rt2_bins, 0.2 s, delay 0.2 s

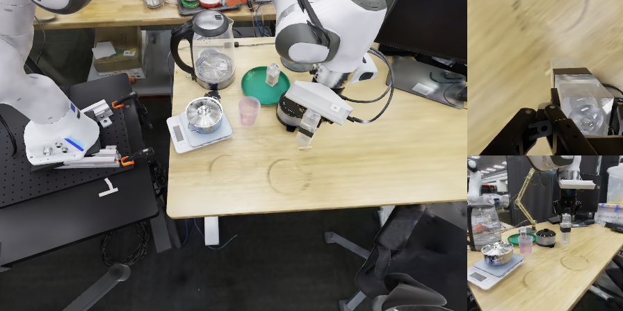R 677 -284 169, 1 0 -100, -56 83 -1, 45. Camera 332 -597 760, 15 42 -89, 94 -34 0

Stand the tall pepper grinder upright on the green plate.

0 128 128 128 128 128 128 241
